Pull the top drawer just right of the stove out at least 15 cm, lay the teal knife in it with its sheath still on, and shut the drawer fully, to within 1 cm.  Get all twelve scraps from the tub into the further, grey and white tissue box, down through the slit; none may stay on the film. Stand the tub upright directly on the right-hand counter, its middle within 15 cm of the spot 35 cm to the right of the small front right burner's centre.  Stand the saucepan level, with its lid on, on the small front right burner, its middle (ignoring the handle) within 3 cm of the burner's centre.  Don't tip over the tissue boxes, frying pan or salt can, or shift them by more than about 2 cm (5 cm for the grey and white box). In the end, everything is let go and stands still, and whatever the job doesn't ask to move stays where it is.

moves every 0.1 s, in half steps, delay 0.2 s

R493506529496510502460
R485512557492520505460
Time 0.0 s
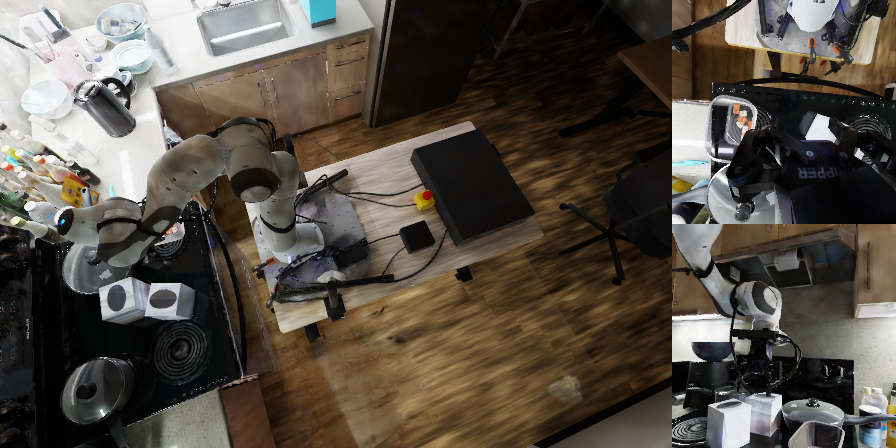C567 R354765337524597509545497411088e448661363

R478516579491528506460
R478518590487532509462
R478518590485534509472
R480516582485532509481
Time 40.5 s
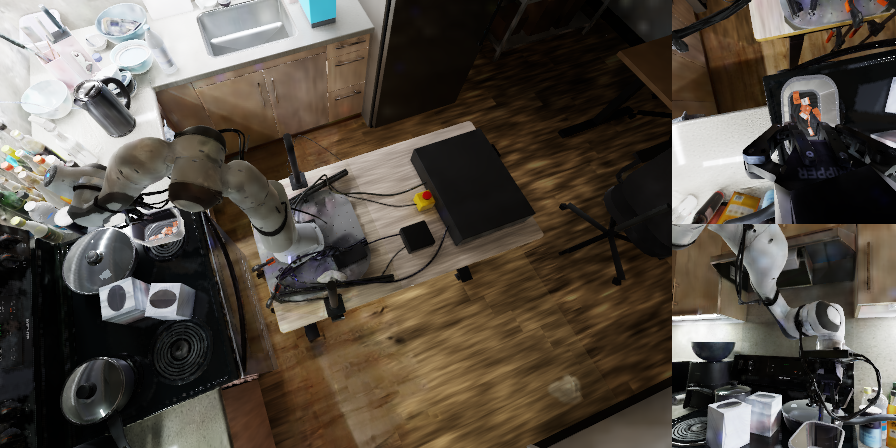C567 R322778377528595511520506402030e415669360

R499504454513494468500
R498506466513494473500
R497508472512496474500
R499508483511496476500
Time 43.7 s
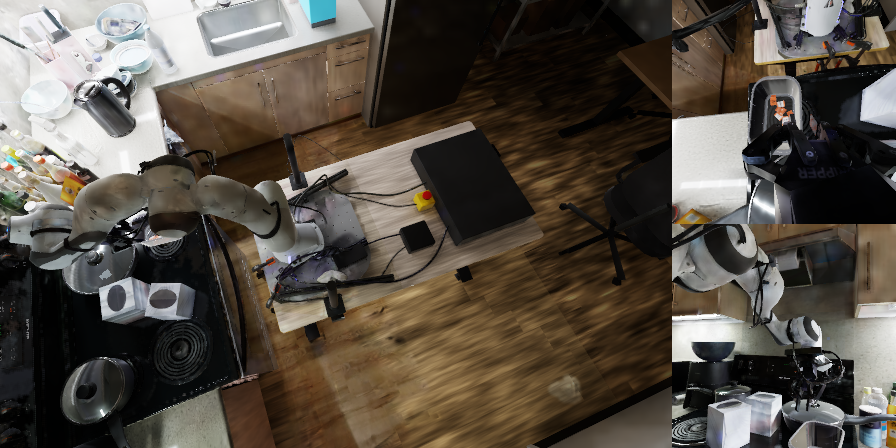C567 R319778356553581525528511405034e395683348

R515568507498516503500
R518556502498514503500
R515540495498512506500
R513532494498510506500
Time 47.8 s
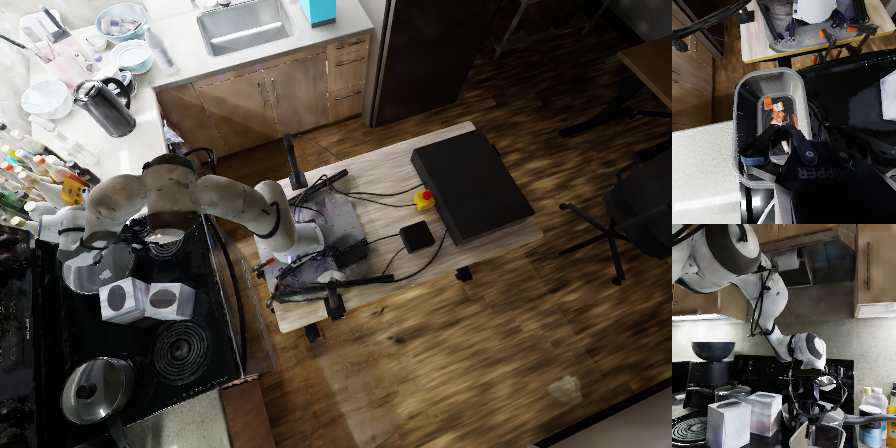C567 R325795359555581520520510402036e394683350

hold
hold
hold
R502498501500500500464
R502498501500500500464
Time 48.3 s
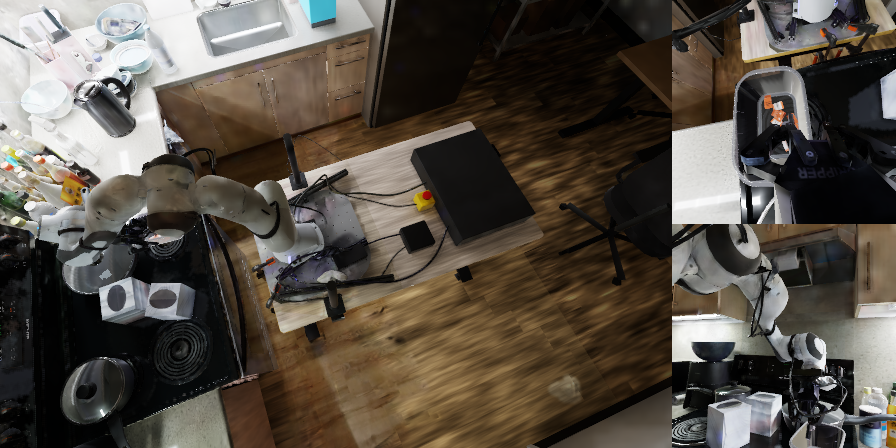C567 R324795359555581520520511403036e394684349

R502498501500500500467
R502498501500500500477
R502498501500500500487
R502498501500500500492
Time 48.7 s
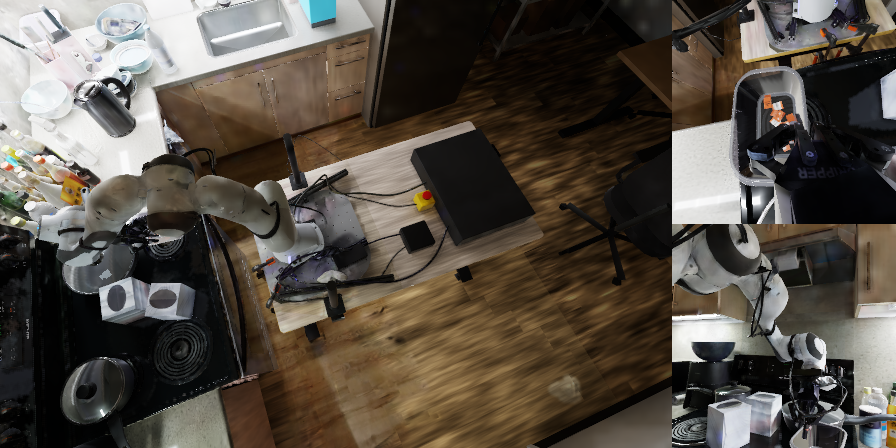C567 R324795359555581520520511403011e394684349

R502498501500500500492
R502498501500500500492
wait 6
R514454504
R527410506
R527380484493494503492
R523362460486488507492
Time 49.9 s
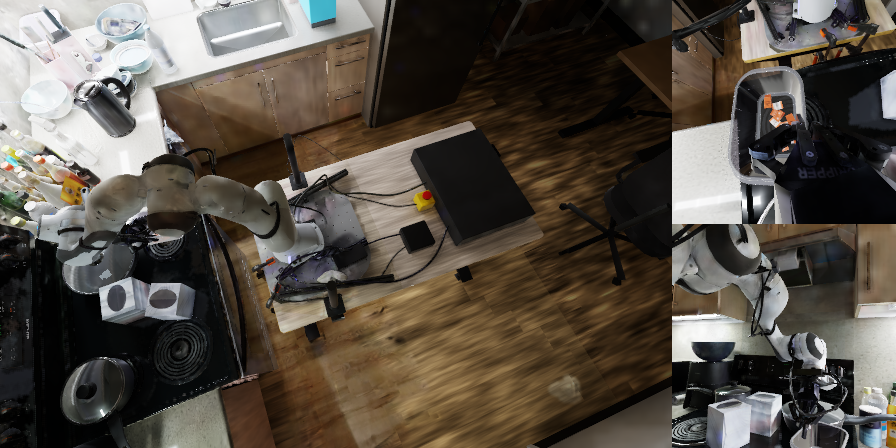C567 R324794359555581520519511402008e395683350

R511370427475478513492
R504384401469472516492
R498398380463470517492
R496406376461470516492
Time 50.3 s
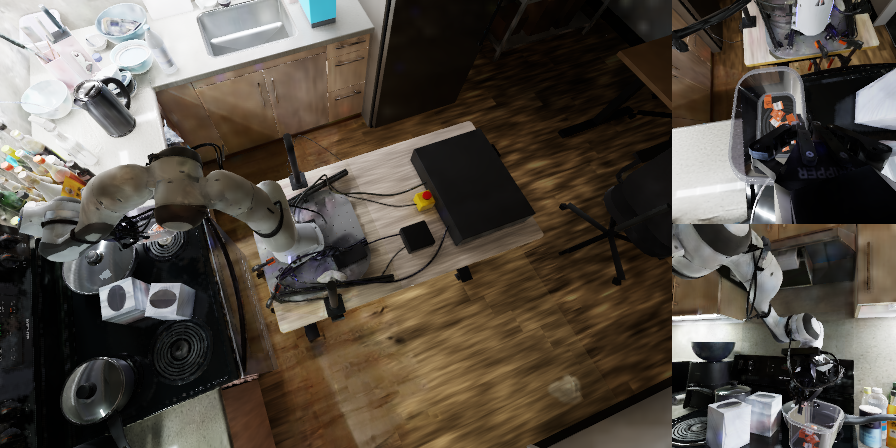C567 R325776354550585516524505403008e402676351

R492410376461470516492
R483410378460468517492
R481422388464470515492
R479434399467474514492
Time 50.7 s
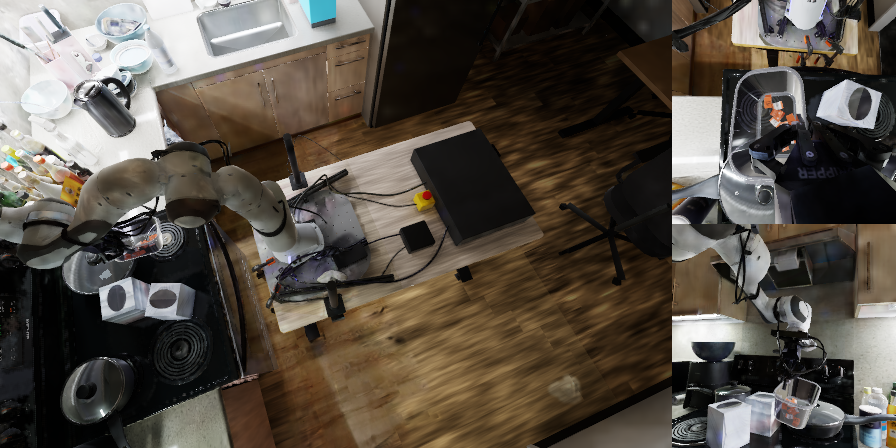C567 R323762335541591506538490408008e410672351

R478444408470476514492
R483464437479482510492
R480468435476488511492
R476470426472492511492
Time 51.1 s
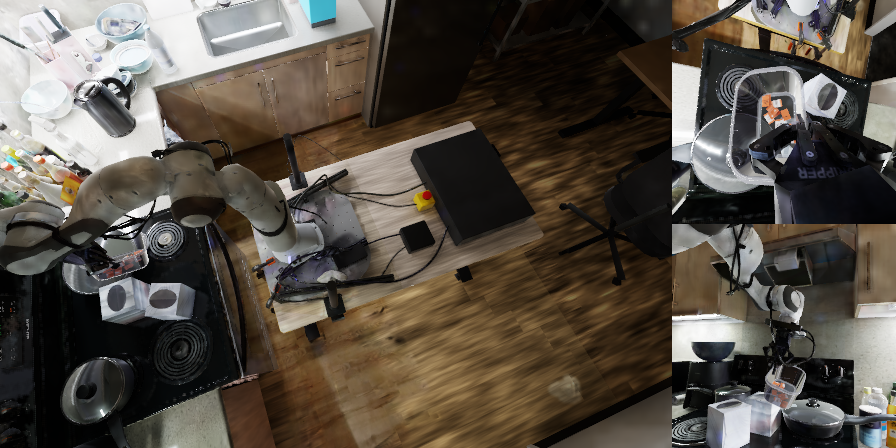C567 R321753321535594497549479415008e413670351

R475468420467494510493
R472468413464496512493
R471472408463496514493
R471476415465496513493
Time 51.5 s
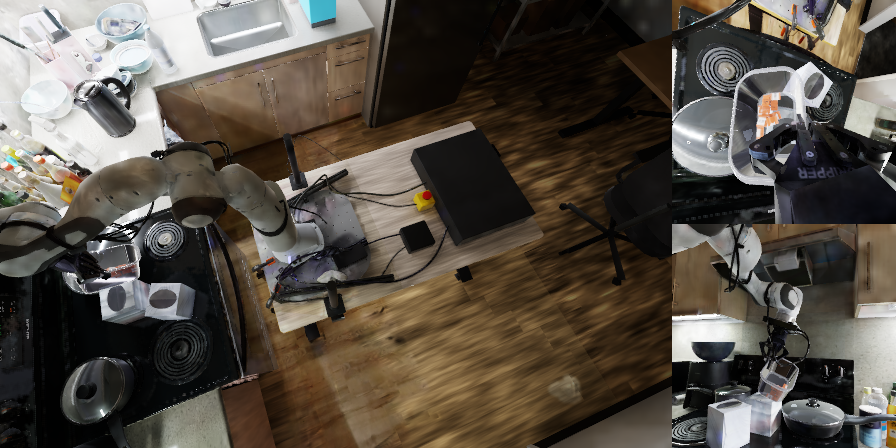C567 R319748309531594485553470421008e413670350

R472480413464498512493
R472482413464498512493
R472486418465498511493
R479496444476498508493
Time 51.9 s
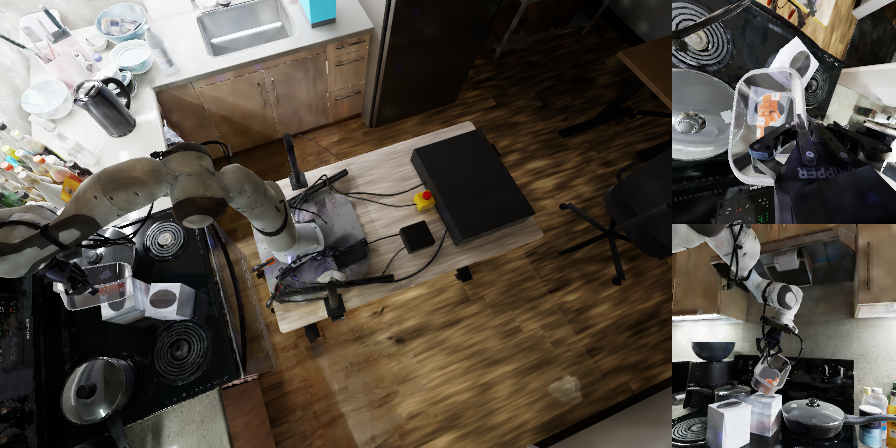C567 R316744296526591469555459427008e413670350

R481502452476498508493
R481504455473498509493
R481502455473500509493
R484504461476500508493
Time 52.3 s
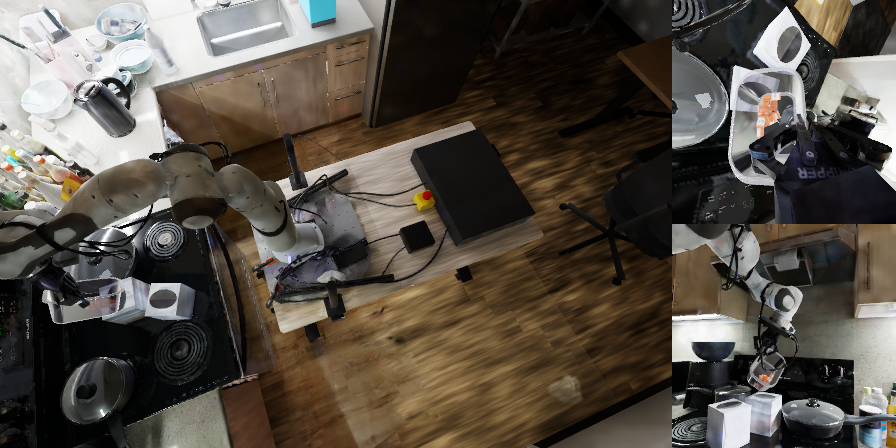C567 R313743288523588459557453433008e413671349

R488504471481500507493
R490504475477500509493
R492506476472500511493
R493508477466500512493
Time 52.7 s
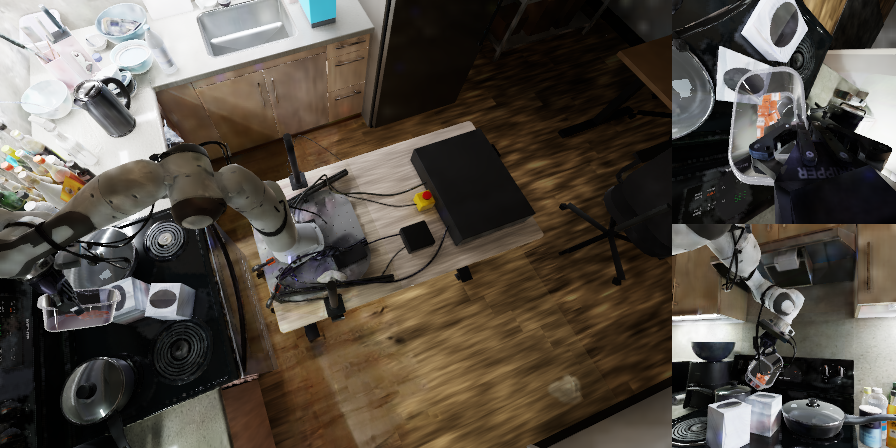C567 R311742282521583449558447438008e412671349

R496510481461500513493
R498510485455500514493
R502506489465500513493
R505502496479502510493
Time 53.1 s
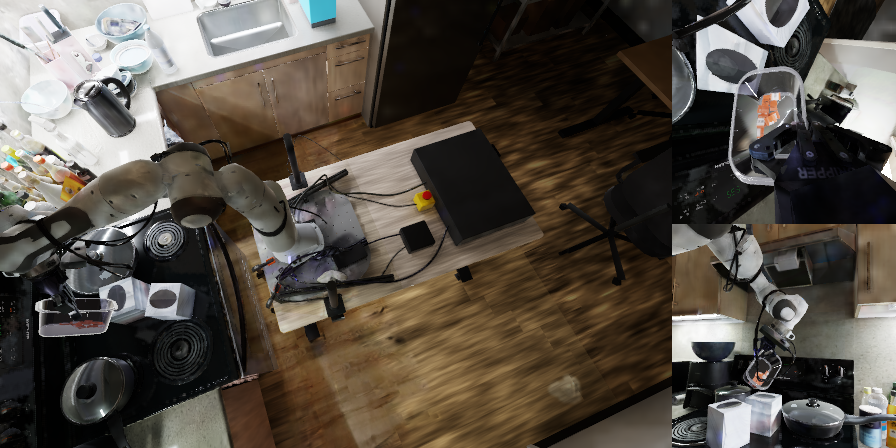C567 R309744278518574435561440448008e412671350

R507498497490502508493
R509492494494502506493
R509490496497502505493
R508490498497502505493
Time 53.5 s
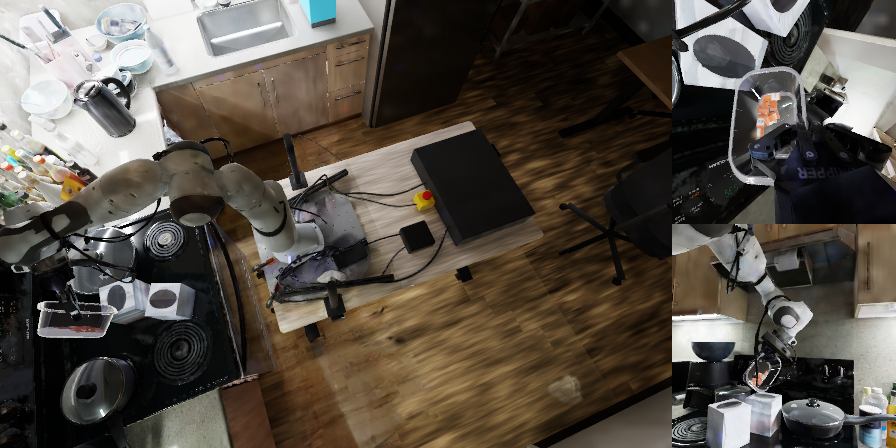C567 R309745278516567428563436455008e412671351

R507494500
R506496502
hold
hold
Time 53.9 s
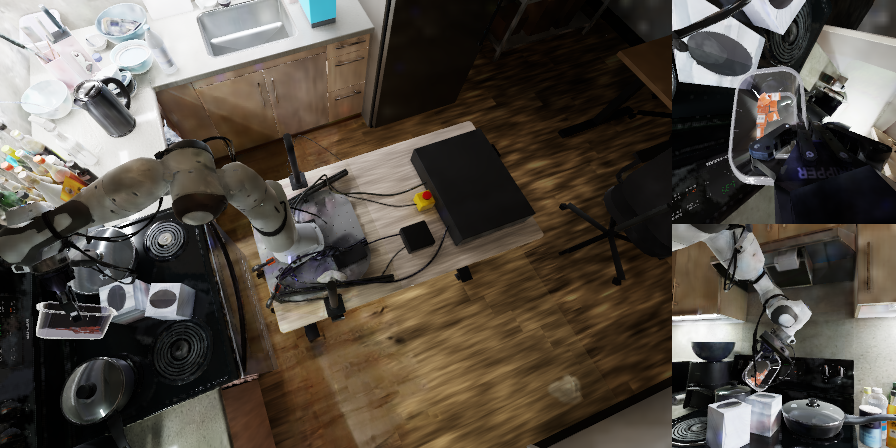C567 R310744277514566427564437455008e414670352

hold
R496502500
R497500498
R497500498
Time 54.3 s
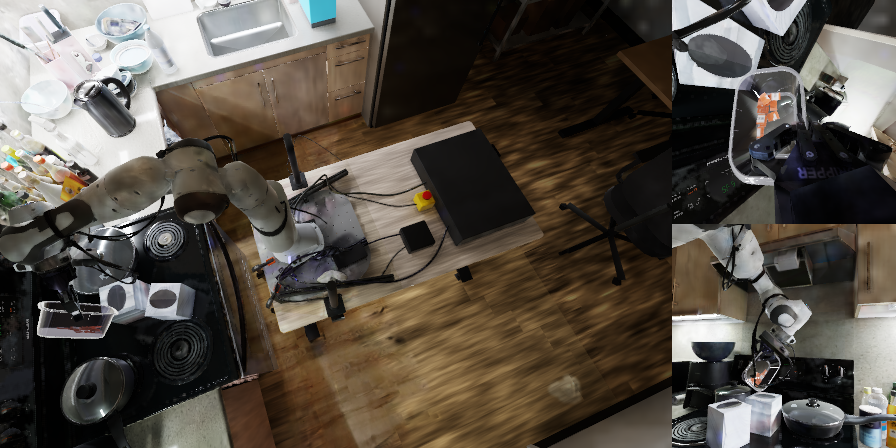C567 R310744277514566426564437455008e415669352

R497500498
R496500500
R496500500
R496500500
R496500500
R496500500
R496500500
R496500500
R496500500
R496500500
R497500498
R497502498
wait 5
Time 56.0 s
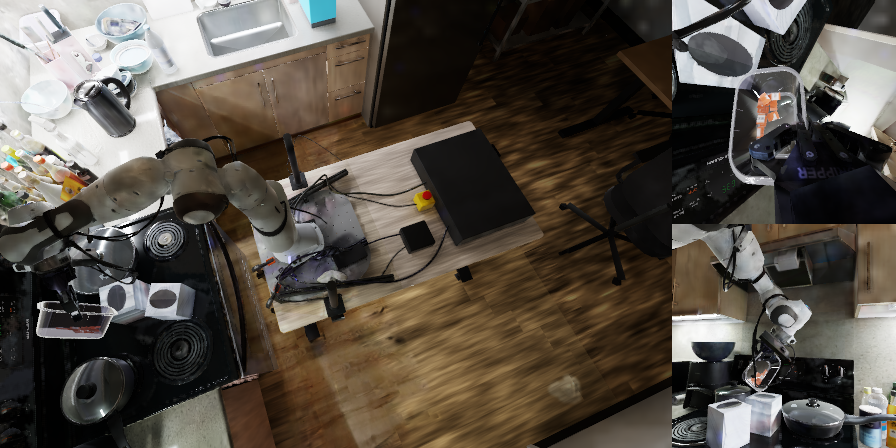C567 R310744277514566426564437455008e414669352

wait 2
R509498508493502500493
R515496517486506500493
R519500529479506503493
R525504539475504505493
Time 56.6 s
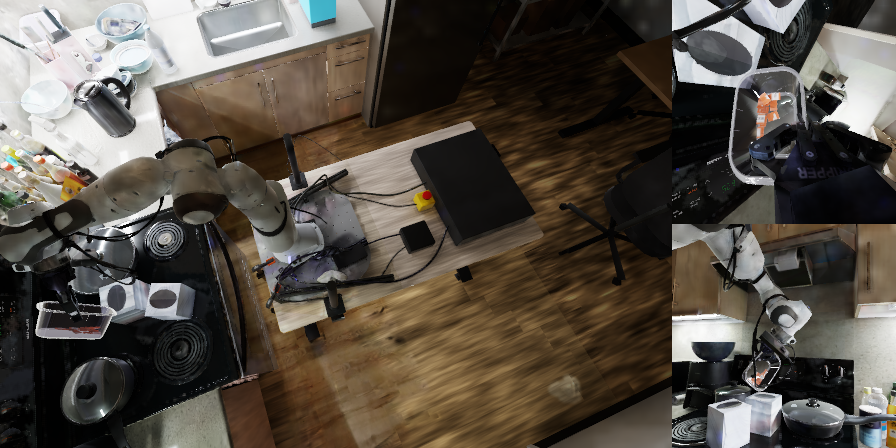C567 R309744277513565425563436456008e414670352

R529504544475502505493
R534500543475500505493
R536496537480500506493
R534494532481500507493
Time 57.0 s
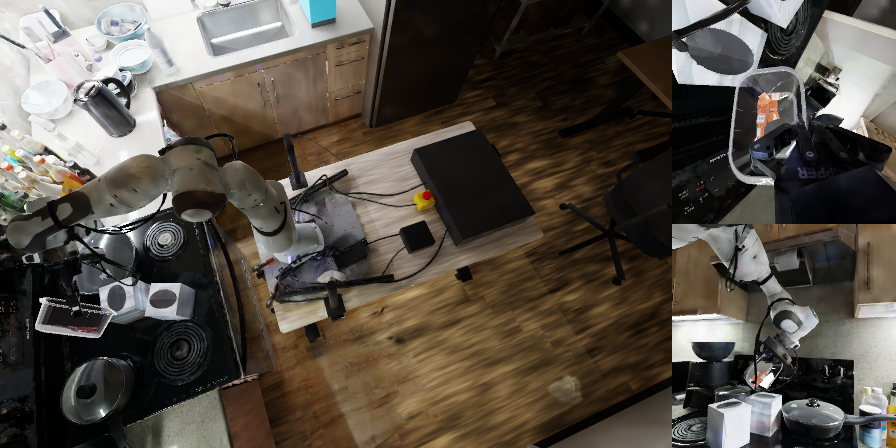C567 R308745281511556418564433462008e414669354

R535492527482500505493
R534490524482500505493
R533490526483500504493
R533490526485500505493
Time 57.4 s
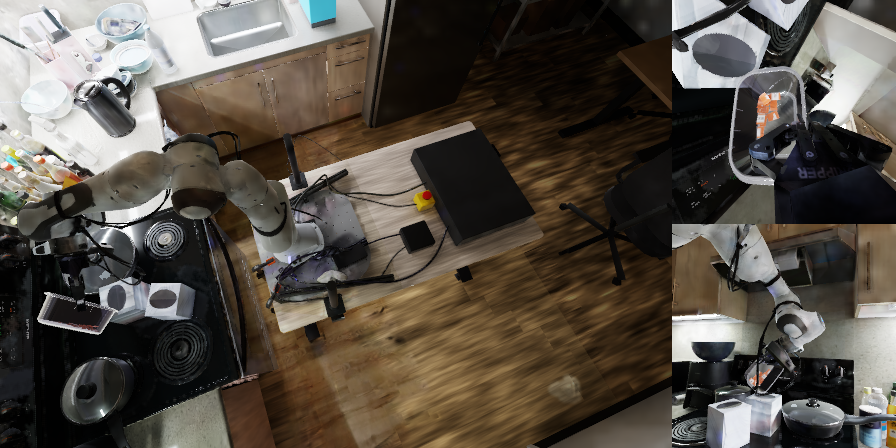C567 R309745284509548413565431469008e414669356

R533492526485500505493
R532492525484500506493
R532492525482500505493
R532492525482500505493
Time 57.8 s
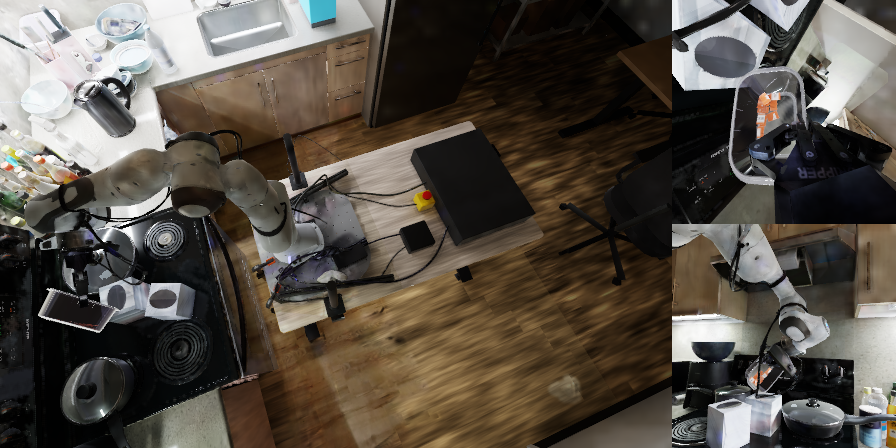C567 R310745287509542410567430474008e414669357

R532494525483500504493
R532494525483500504493
R530496524483500504493
R527496524483500504493
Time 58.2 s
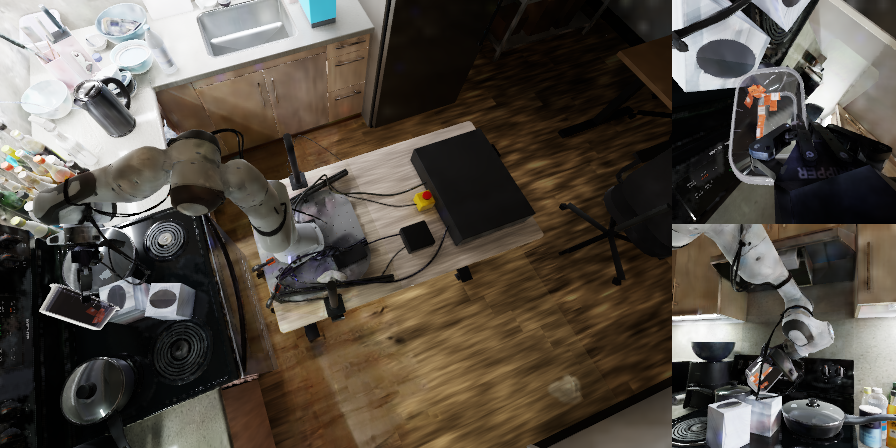C567 R311744290508535407568430480008e414669358

R525498523483502504493
R524500522483502504493
R524502522482500505493
R525504521482500505493
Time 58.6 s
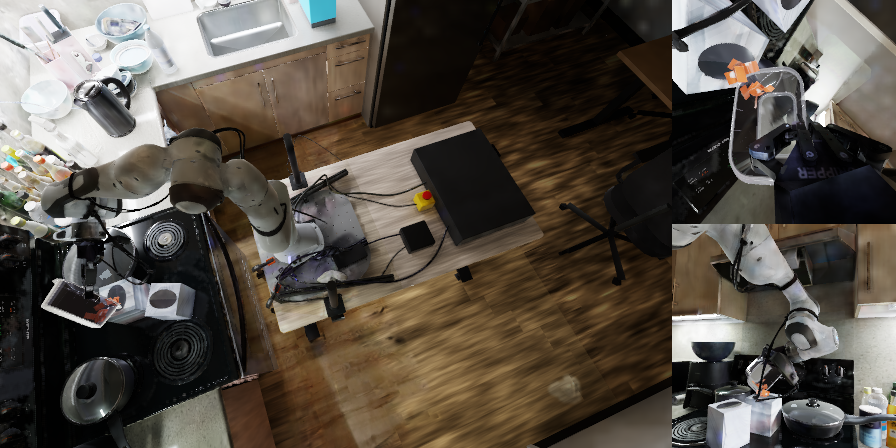C567 R313744293507528404570430485008e414669359

R522506521483500504493
R520506520483500504493
R520506520483500504493
R520504520481500504493
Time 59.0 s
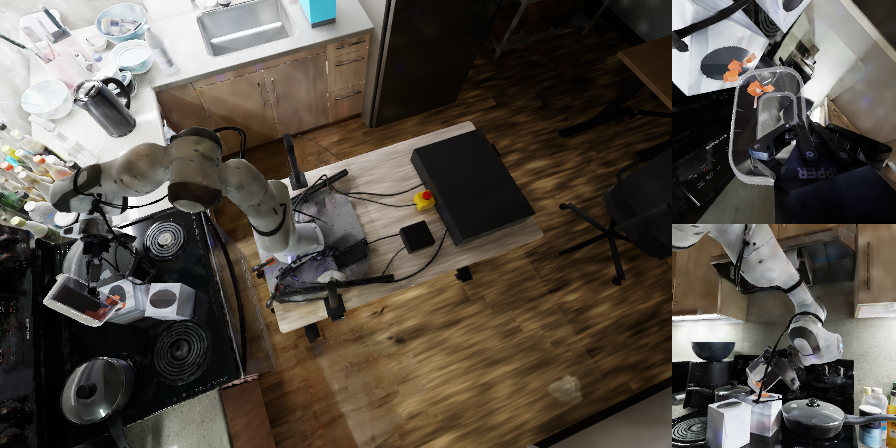C567 R314744296506521402571431490008e413669360

R522504526479500503493
R522504528478500505493
R522504533475500505493
R522504536472500506493
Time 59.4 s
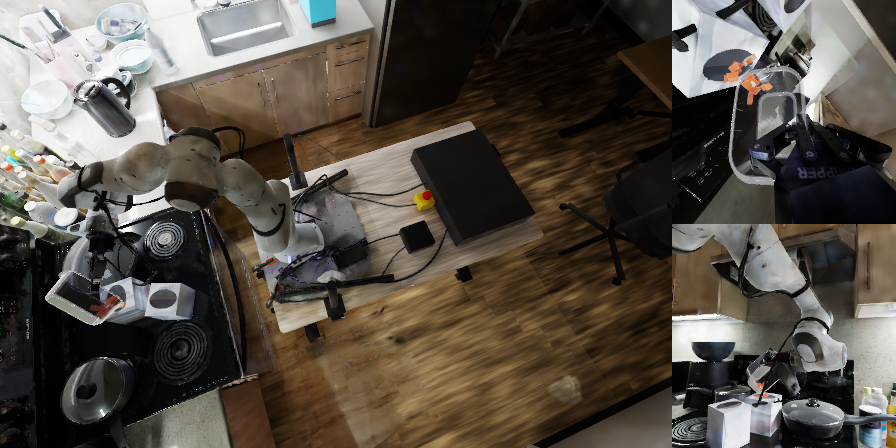C567 R315744298506513401573431496008e411670361

R522502536471500508493
R522502533472502506493
R520502525478502505493
R520500520481502504493
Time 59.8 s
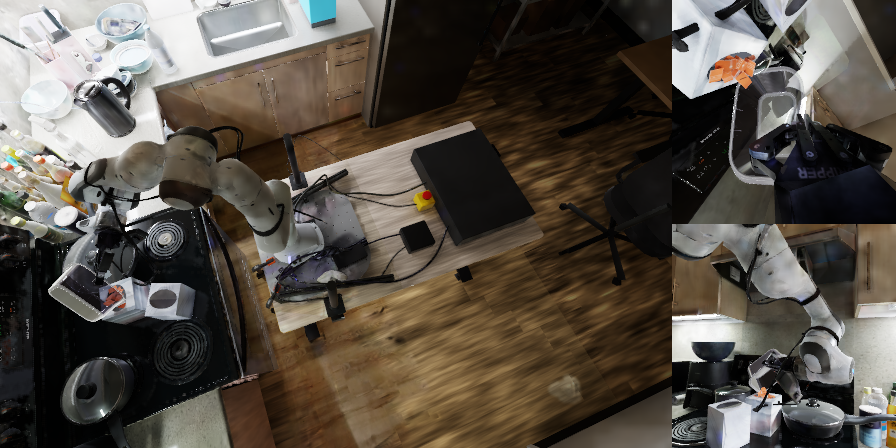C567 R316745303506501400575434504008e407672363

R520498517481500504493
R520496517481500504493
R519498515485500502493
R518498516485500502493
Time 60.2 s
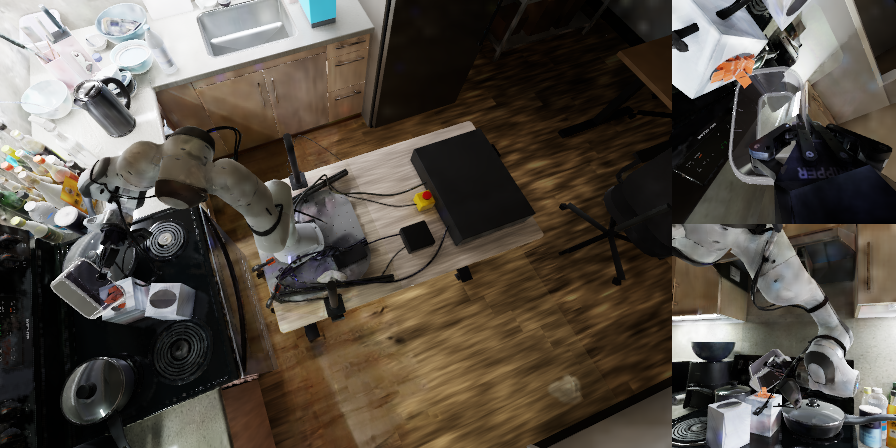C567 R317745307506493400576436510008e404674365

R517498518483500504493
R515496517485500505493
R513496513489502502493
R512496508493500500493
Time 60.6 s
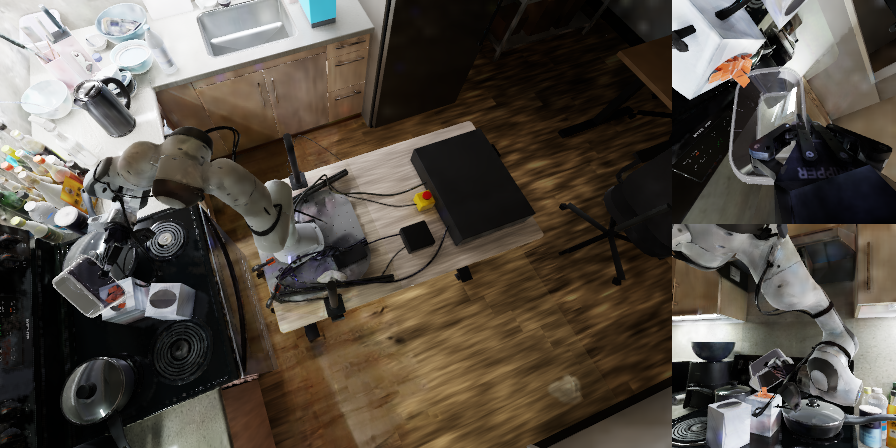C567 R318745309507486401577438514008e402676366

R511494502
R512494500
R512494500
R509496501
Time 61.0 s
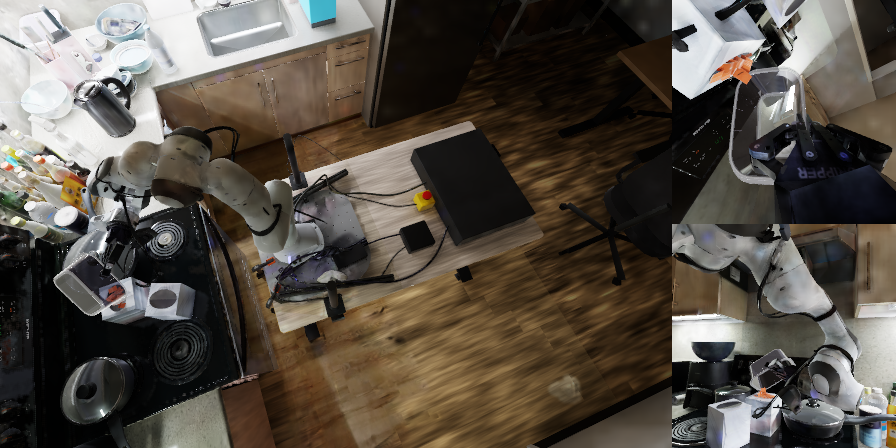C567 R318745310506484402578439515008e401677367

R509498501
R506500502
R506500502
hold
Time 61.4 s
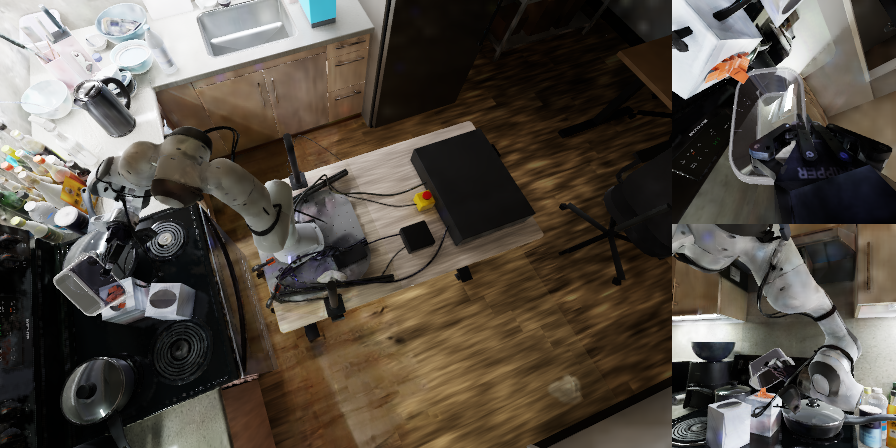C567 R319745310507483402578439516008e401677367

hold
hold
hold
hold
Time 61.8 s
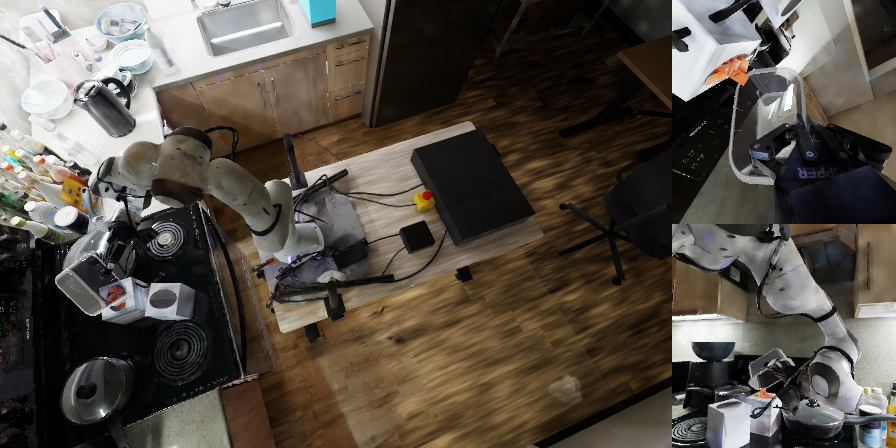C567 R319745310507482402578439516008e402676367

R489470484515502498493
R477442469530502493493
R477440466545500489493
R482444469556500486493
R493464481560498484493
R496486495562500485493
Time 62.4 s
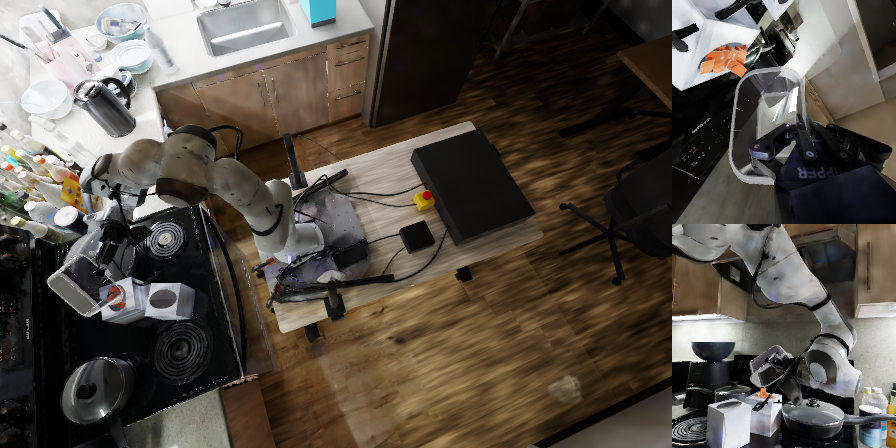C567 R317740308505492400576436509008e407673365

R497500505560500484493
R495510508560500484493
R492510509560502484493
R489510510560502484493
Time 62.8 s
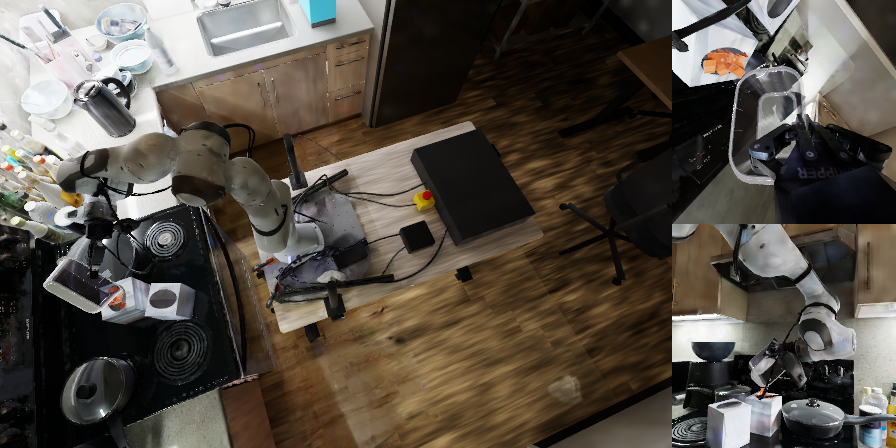C567 R318736306507519402572431491008e418667363

R487506509560502484493
R486504510559502486493
R482504513559502486493
R481506514561504487493
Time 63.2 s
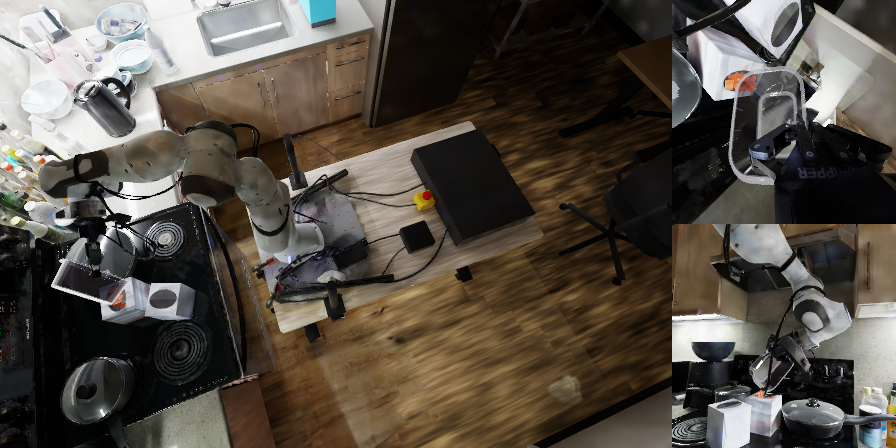C567 R319737308510544411566430473008e424665362

R478506517560504488493
R475506520560504488493
R472508525560504488493
R469510530559506490493
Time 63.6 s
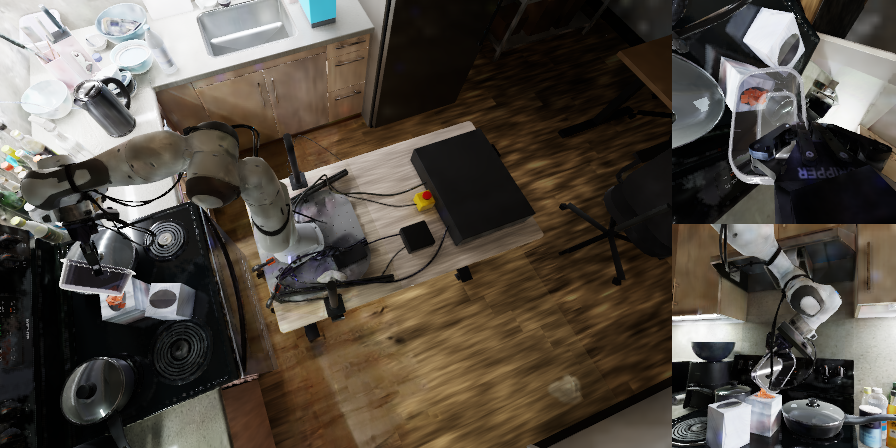C567 R320738310516566426562435455008e426664361

R462520549554508490493
R455532566550510489493
R455536571543510489493
R452542579538508489493
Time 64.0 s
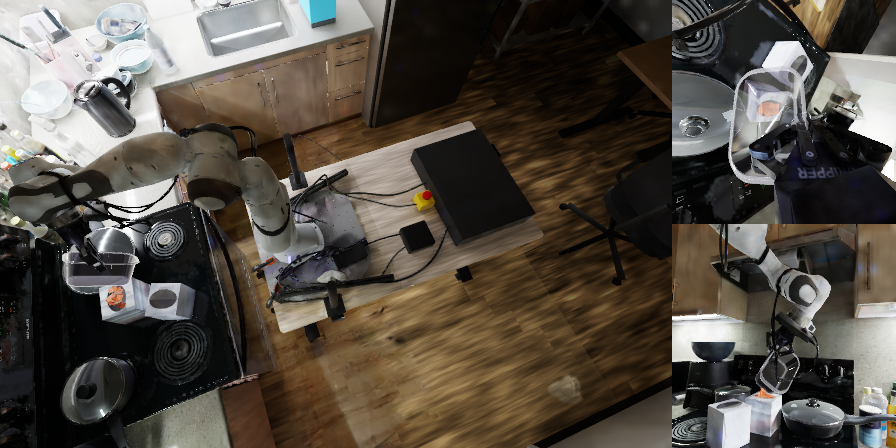C567 R320740315519582445557446439008e426665359

R452544583535508489493
R450544589537508490493
R456532569529508492493
R456530569529508492493
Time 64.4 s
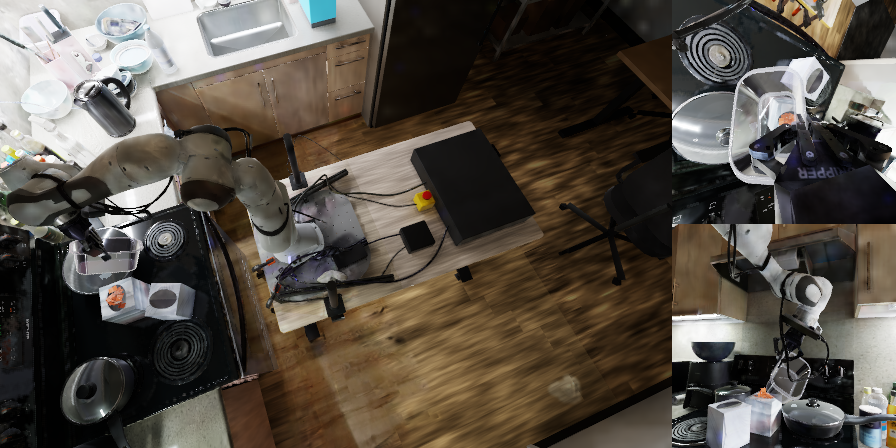C567 R317746326521589459553454428008e421666359

R457530575531508492493
R454536587534508491493
R457528567528506494493
R455530571529508492493
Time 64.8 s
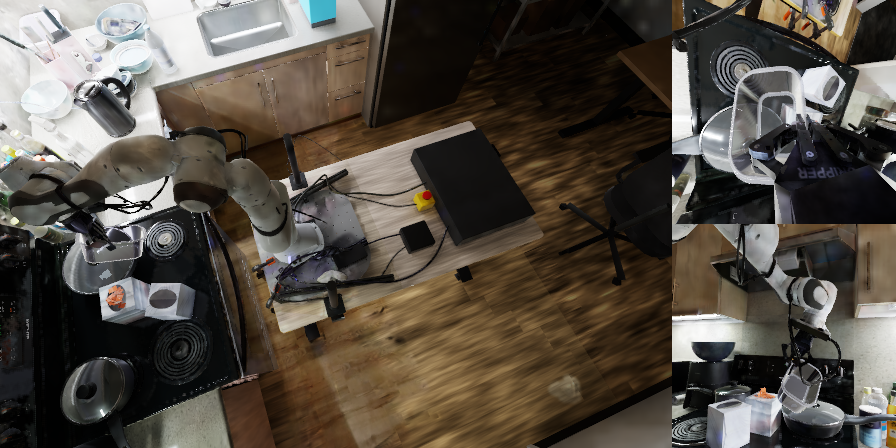C567 R315752337524592470549461422008e417668359

R454532575531508492493
R454536587536508492493
R456528569529506495493
R455530571530506493493
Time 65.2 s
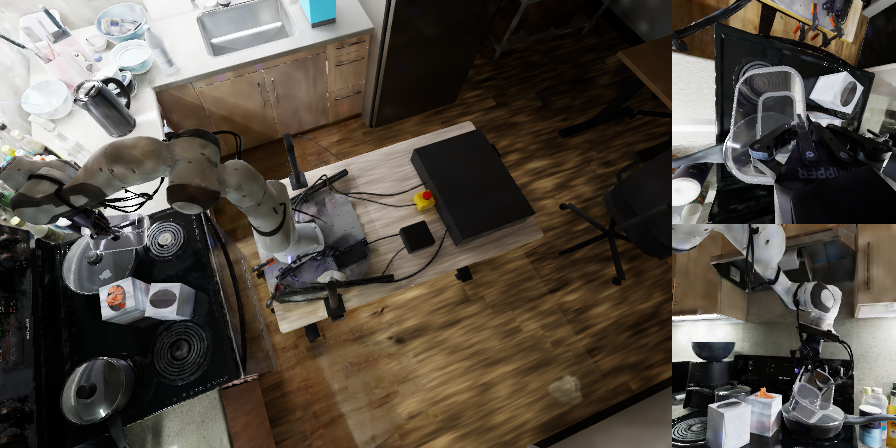C567 R312757347527594480545469417008e412670359

R456532576533508493493
R454536587536508492493
R456530569529508495493
R455532571529508495493
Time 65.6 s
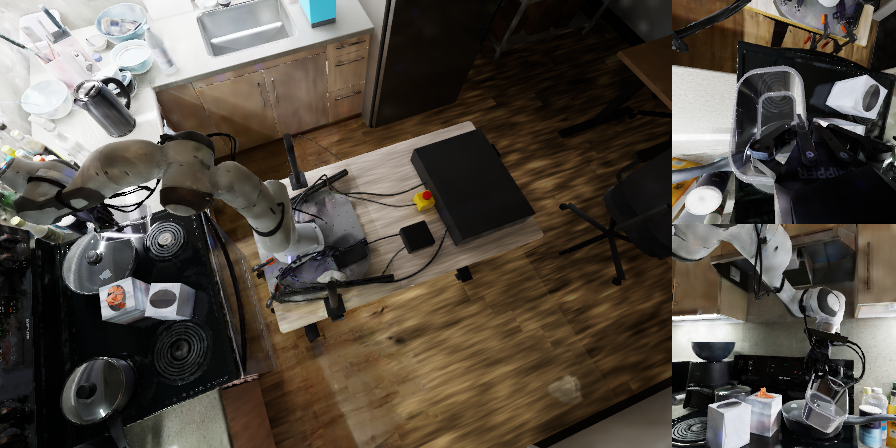C567 R310762358531595491542478412008e407673359

R453532577532508494493
R453536589536508492493
R456528569530506493493
R454532572532506494493
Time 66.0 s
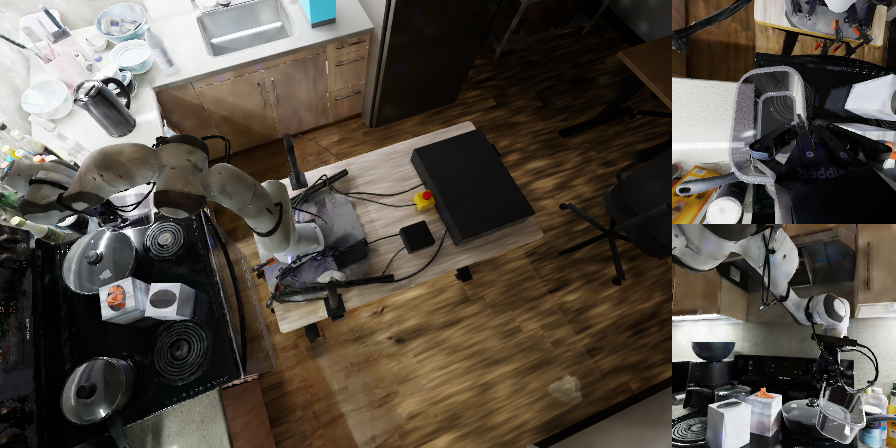C567 R308767368534594500539486409008e402676359

R453534577535506494493
R453536589538506493493
R456528569532506494493
R455534571529506495493
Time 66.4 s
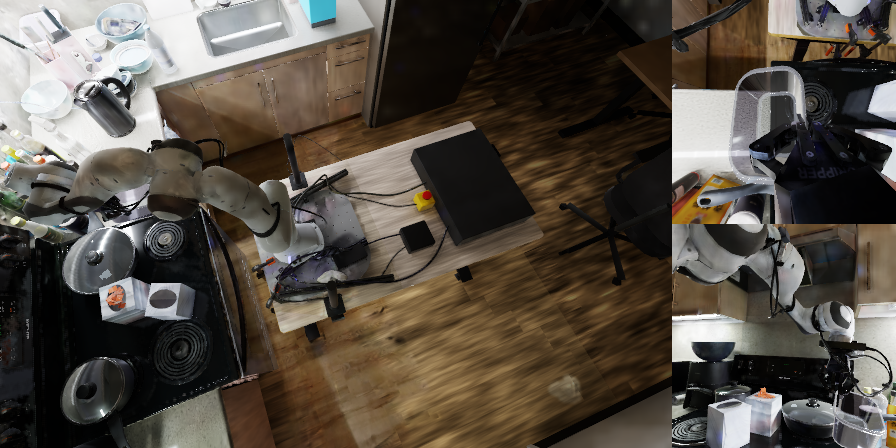C567 R305773378538592511536496407008e396681359

R454538572528506494493
R453542584530504493493
R456534569525504495493
R456540569520502494493
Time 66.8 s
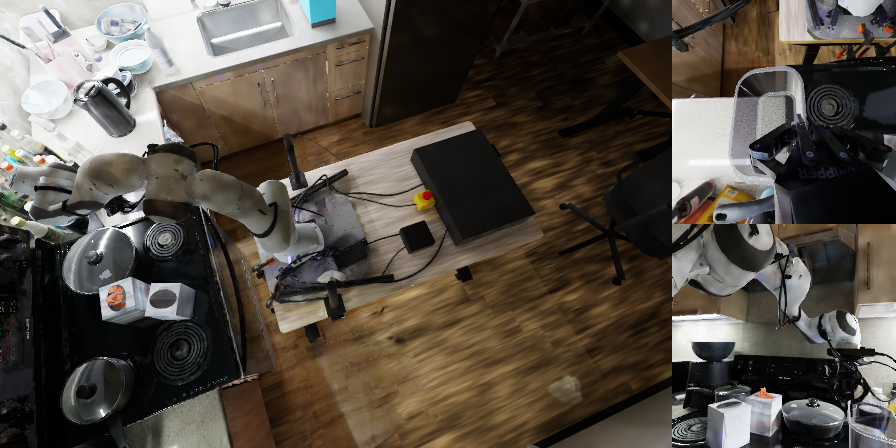C567 R303778388542589519534504406008e390686359

R455546571518502495493
R454552580516500494493
R460542567513498494493
R461550565512496493493
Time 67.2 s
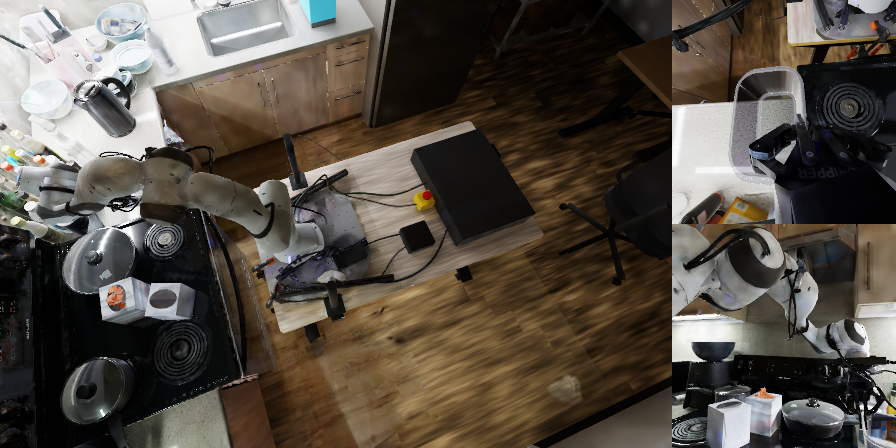C567 R301785397545586523532508406008e384693361

R459556564512496493493
R458560566512494493493
R461546553510494495493
R467548541509494496493
